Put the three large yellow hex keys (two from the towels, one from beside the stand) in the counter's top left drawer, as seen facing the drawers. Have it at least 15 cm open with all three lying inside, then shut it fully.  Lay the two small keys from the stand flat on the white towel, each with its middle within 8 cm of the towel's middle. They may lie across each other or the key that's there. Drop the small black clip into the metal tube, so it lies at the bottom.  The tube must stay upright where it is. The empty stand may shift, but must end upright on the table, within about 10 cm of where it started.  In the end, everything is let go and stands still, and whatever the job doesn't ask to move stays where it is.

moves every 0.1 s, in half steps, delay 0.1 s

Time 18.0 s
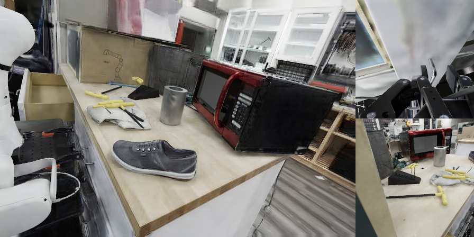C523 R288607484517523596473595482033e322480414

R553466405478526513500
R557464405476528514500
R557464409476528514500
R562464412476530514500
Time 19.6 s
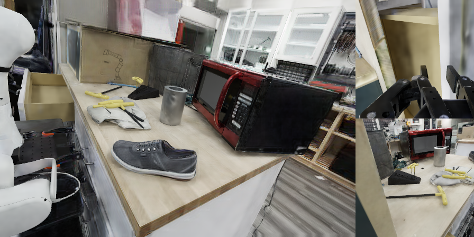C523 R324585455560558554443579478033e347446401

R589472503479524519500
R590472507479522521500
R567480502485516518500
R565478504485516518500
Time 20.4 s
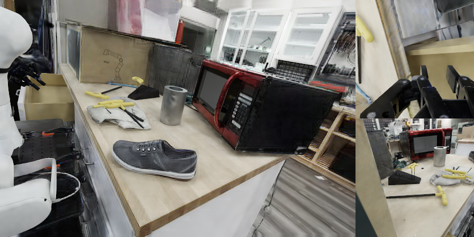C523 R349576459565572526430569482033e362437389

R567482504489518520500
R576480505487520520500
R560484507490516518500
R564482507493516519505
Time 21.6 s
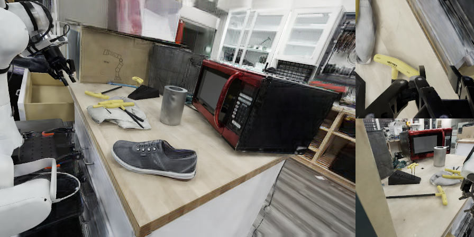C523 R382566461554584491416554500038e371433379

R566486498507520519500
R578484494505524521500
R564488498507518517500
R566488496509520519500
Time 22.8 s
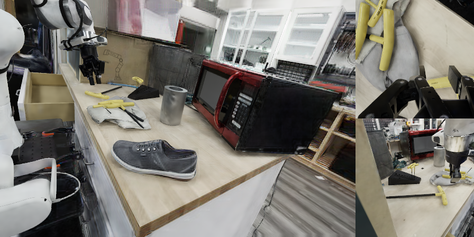C523 R415560454529593477413536534038e378431371

R565494478520522513500e497498468
R575494473520526515500e497498468
R586492467522528515500
R588492465524528515500
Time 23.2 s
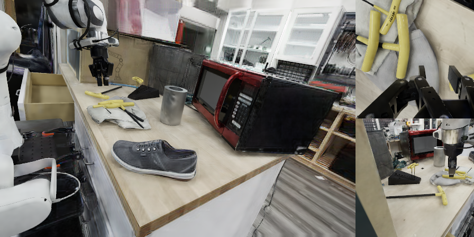C523 R425558450520596479416528547038e379431368

R584492465526526512500
R583494461526528512500
R581494462526528510500
R578494464526526508500
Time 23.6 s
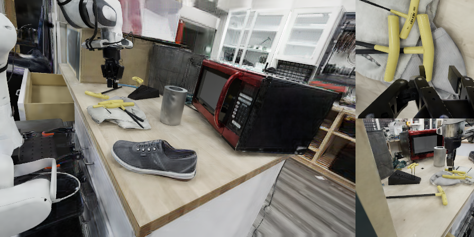C523 R437557443509598484423517561038e380431364

R559496477521520505500
R550498480519516503500
R544498485517514504500
R545498487516514502500
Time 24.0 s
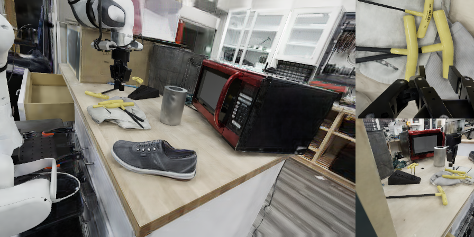C523 R446556438502599490429509570038e381431362

R545496489516512502500
R543496492514510500500
R540496494514510498500
R538496496512508496500
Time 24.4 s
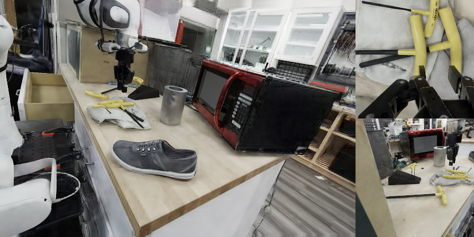C523 R449556435498600494433504574038e382431361

R536496497512508496500
R536496497512508498500
R536496499510508499500
R532496499510506497500
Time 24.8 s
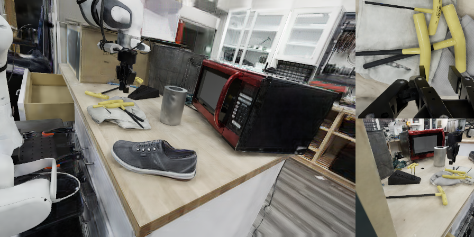C523 R452556434497600496436501577038e383431361

R529498502507504495500
R523498503507502495500
R523500505507502495500
R523500505507502495500
R523500505505502495500
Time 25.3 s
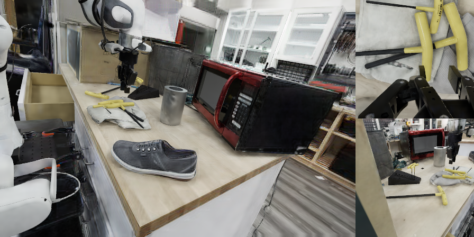C523 R453556434497600498437500578038e383431361

R518500501505502495500
R512502500
R506504501
R500504500
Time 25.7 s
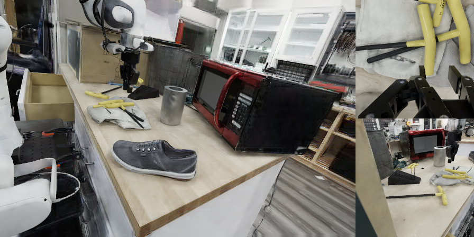C523 R456555434499600500438499578038e383431360

R498506498
R496504499
hold
hold
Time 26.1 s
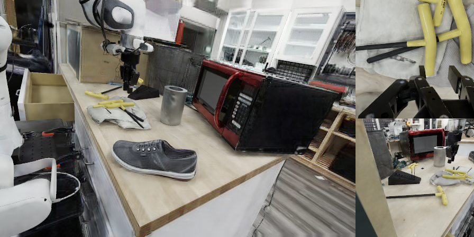C523 R455556434499600500438499578038e383431361

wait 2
R500526502
R500548502
R500564500
R502566500
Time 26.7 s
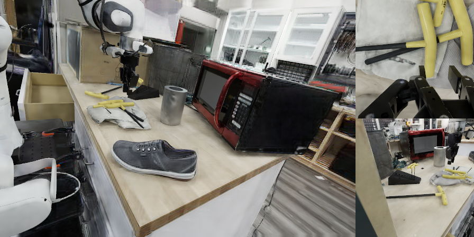C523 R455559434499600501438499578038e384431362

R504552499
R504540501
R503532504
R501526504
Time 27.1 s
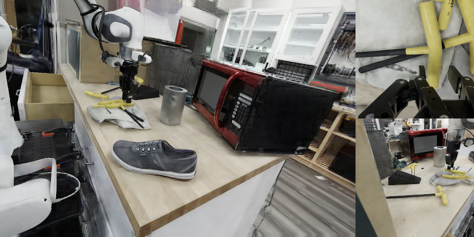C523 R455567434499600500438499578038e387432368

R500524502
R500522502
R498520502
R499520504
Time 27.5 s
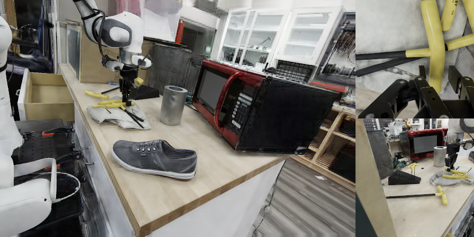C523 R456571434499600500438499578038e389432370

R499516504
R499510504
R499506504
R499506504
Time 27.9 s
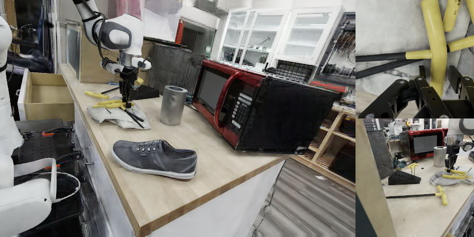C523 R456572434499600500438499578038e389433372

R499506504
R499506504
R499504504
R499504504
R499504504
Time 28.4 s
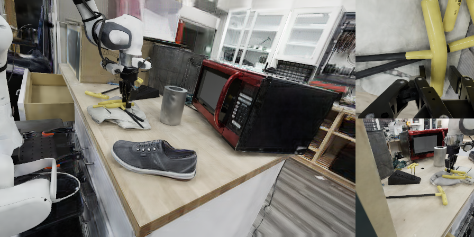C523 R456572434499600501438499578038e389433372

R499504504498498500462
R499504504498498500462
R498504502498500500465
R503506495498500500474
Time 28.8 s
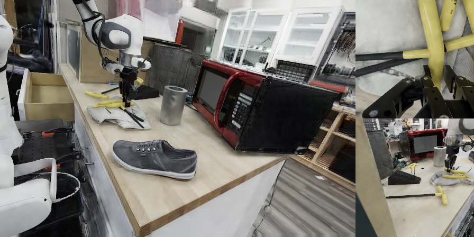C523 R455572435499600501437499578023e389433372

R505506491498502500480
R505506491498502500480
R505506491498502500480
R505506491
R505506491
R505506491
R505506491
R505494491
R505482491
R505434491
R505386491
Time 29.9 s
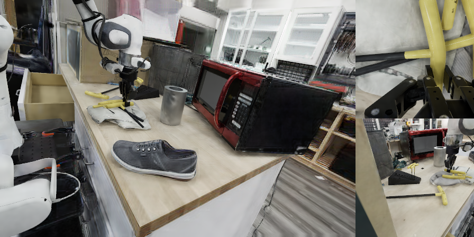C523 R455572435499600501437499578020e389433371

R505388491
R502408488
R499440482
R497466480494504499490
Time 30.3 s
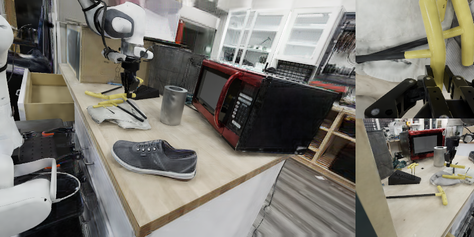C523 R456561437498600502436497577020e386432366

R497476480494504499490
R499480480494504499490
R500478486
R499480492
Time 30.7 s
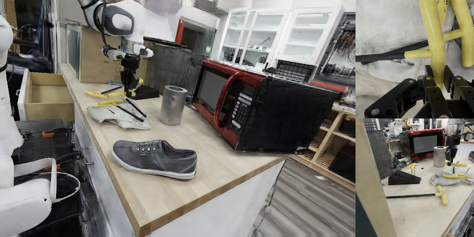C523 R456560435498600500437499578020e385432364

R498486498
R498494502
hold
R500506500
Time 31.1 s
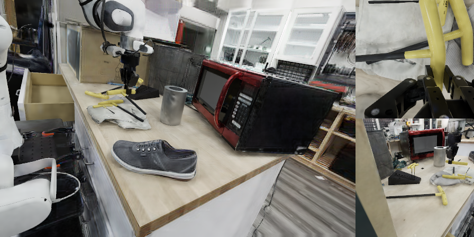C523 R456557434499600500438499578020e384431361

R500506500
R502506500
R500506500
R500506500
R500506500
R502504500
hold
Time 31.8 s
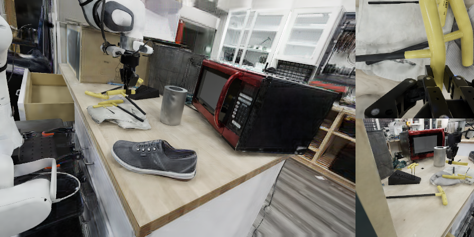C523 R455558434499600500438499578020e384431362

hold
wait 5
R473496508500490500490
R444492515500478500490
R416488519502468500490
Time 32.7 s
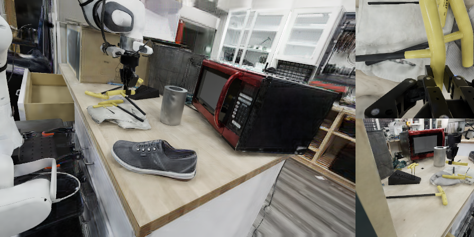C523 R455558434499600499436500577020e383431362

R421488514502472500490
R412484509502470502490
R408482506502468502490
R396482507502464502490
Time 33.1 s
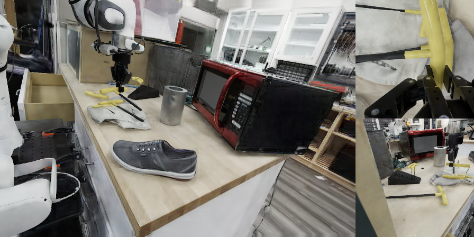C523 R445557438500600499427500568020e380431359

R413484503500470502490
R411482501500470502490
R409482501500466502490
R400482505500462502490
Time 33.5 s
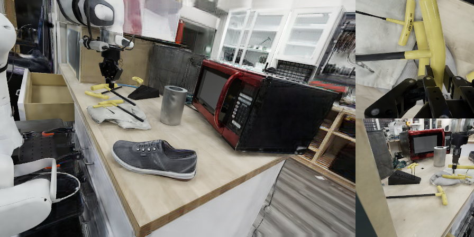C523 R433556440500600499418500557020e377432353

R415486503500470502490
R413486501501470504490
R409486501501466504490
R397484503501462504490
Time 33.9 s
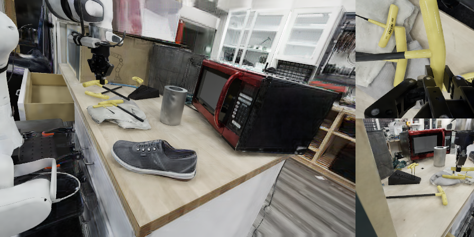C523 R422554442501600499410501544020e375432349

R417486502501472504490
R413486501501468506490
R407488500501464506490
R409490501501464506490
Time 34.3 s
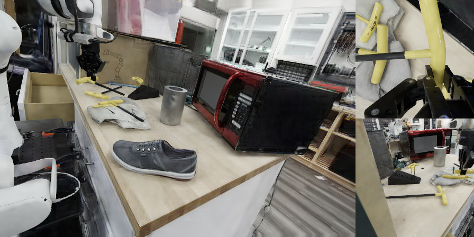C523 R411553444502600499405502530020e374433345

R399492501501460506490
R395492500499454508490
R413492497499462508490
R410494495499458508490
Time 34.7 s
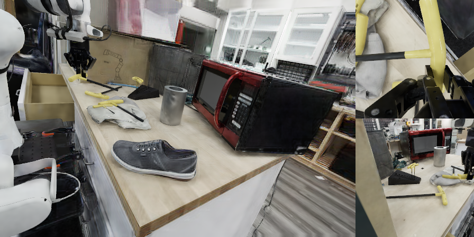C523 R399553446502600499401502511020e375434342

R406494496499454506490
R398496495499446506490
R394498494499444506490
R398500491497442507490
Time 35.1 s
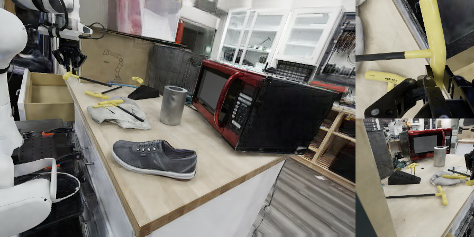C523 R388552447503600499401503488020e376434340

R402500490497442507490
R405502490497442507490
R407502490497442507490
R410506491497442507490
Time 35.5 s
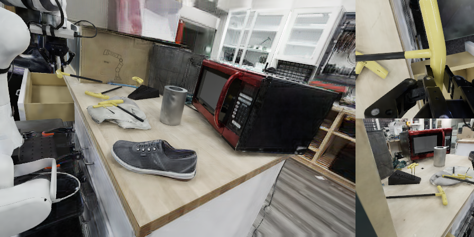C523 R375553448503600500408503460020e379434341

R412510493497442507490
R415516497497442507490
R415520503499442506490
R419526510501442506490
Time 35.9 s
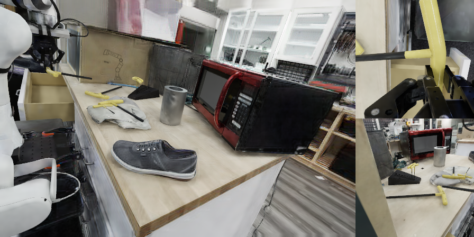C523 R364554447503600499423502436020e381434342

R419530516501442506490
R422538522501442506490
R425544525501442506490
R428554533501442506490
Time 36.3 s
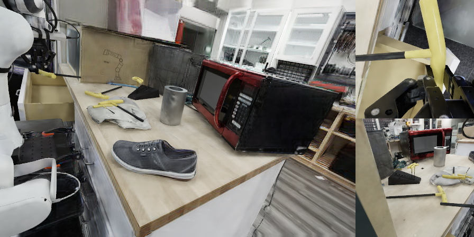C523 R355558448503600501445503417020e381433348

R433562538503442506490
R442574545503444506490
R449582550505448505490
R462570544503460506490
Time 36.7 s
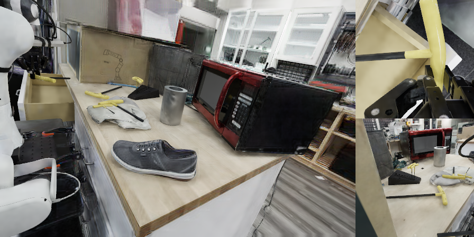C523 R347566452502600505471505404020e378431360

R471574547503464506490
R475576552505464505490
R478582556507464505490
R480588558507464503490
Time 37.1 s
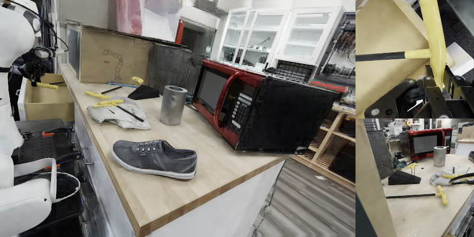C523 R343577458499600507490507401020e372432375

R481594560509464503490
R481596562509464503490
R485572549506474501490
R487572546506476501490
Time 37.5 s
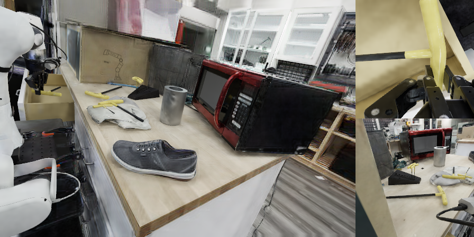C523 R341589465497599510508510401020e366437390

R489574546506478501490
R487584550509476503490
R492572542507482503490
R491580538506486501490
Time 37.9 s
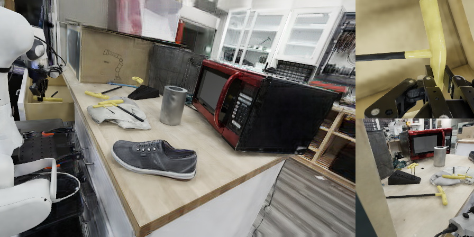C523 R339599469495599512519512403020e362443403

R491584536506490501490
R489584534506490501490e490568582
R491578532504492501490
R496564525504496501490
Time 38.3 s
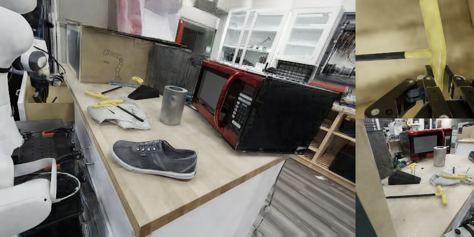C523 R338611473494599513525514404020e360451414

R497552521
R496532517
R499524506
R499512508502500502514
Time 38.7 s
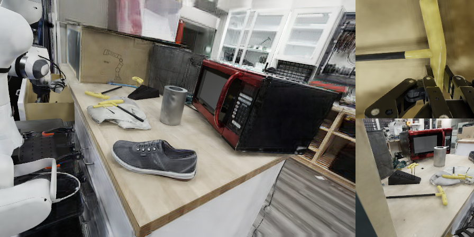C523 R337618475494599513526514405020e359458421

R499502508502500502509
R499498510504502501509
R501498508
R501498504
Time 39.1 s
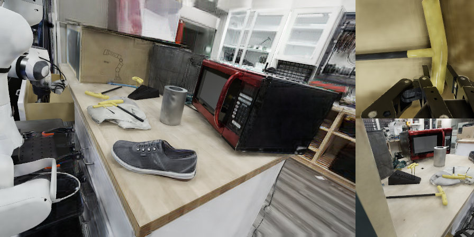C523 R337619475493599513527514405029e359459422

hold
hold
hold
hold
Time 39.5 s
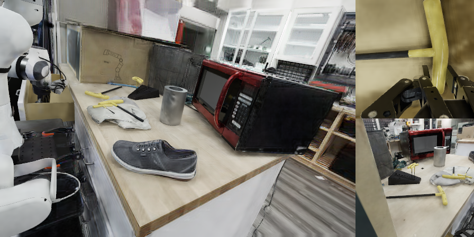C523 R337619476493599514526516405029e359459422

R504500497
R504500497
R503476495
R505452495
R505452495
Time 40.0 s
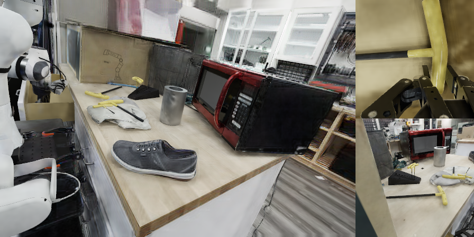C523 R337619476493599515525516405029e360459422

R505458493
R505470491
R504480489
R505488491
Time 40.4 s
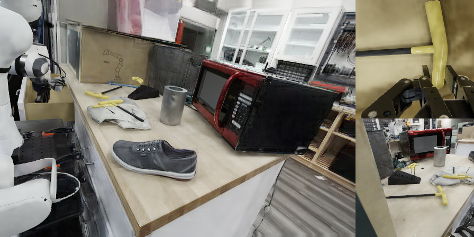C523 R337614476493598516525518405029e360455419

R503492495
hold
hold
hold
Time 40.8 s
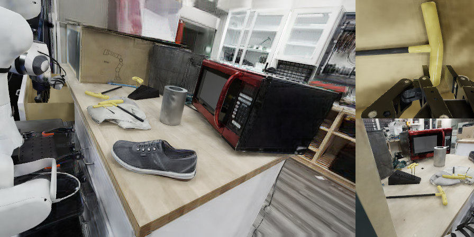C523 R338613475493599515526516405029e361454417

R498504500
R498504500
R498504502
R498504502
R498504502
R498504502
R498504502
R498504502
R498504502
R498504502
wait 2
R499502504
R499500504
hold
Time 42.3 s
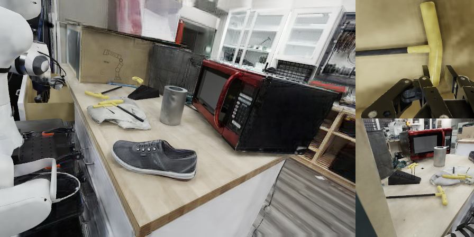C523 R338613475494599514526515405029e361454417

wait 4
R506454489
R515408478
R528368459
R541340439
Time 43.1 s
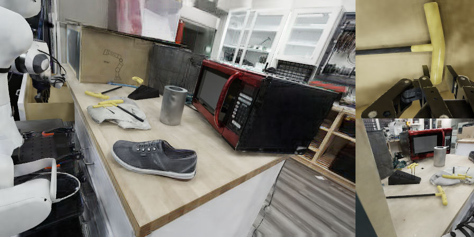C523 R338609476493599515525516405029e362451414

R539370440
R548386430495510497500
R553404423491524497500
R550424428488540498500
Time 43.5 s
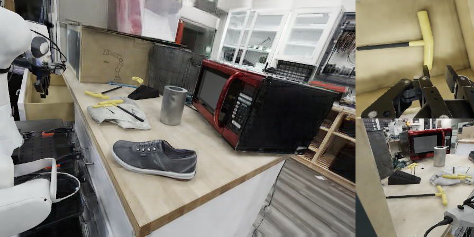C523 R342592471494599515523516404029e368439398

R547434434486550498500
R544448443486554498500
R543460449488554498500
R542466455488554498500
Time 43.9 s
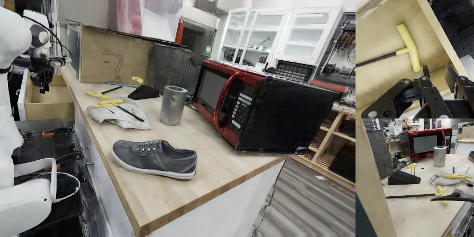C523 R348584464497600509501509400029e370434385

R544470457488556498500
R547470461488556498500
R547470463490556498500
R551466464491556497500
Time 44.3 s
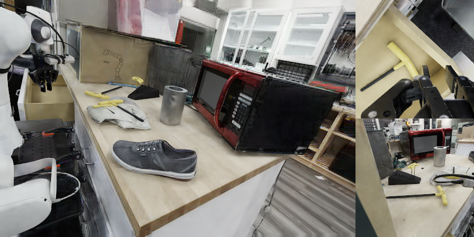C523 R353581460499600503473503404029e372433379

R556466465492556499500
R562462467494556499500
R568458470496556499500
R571456471498558500500
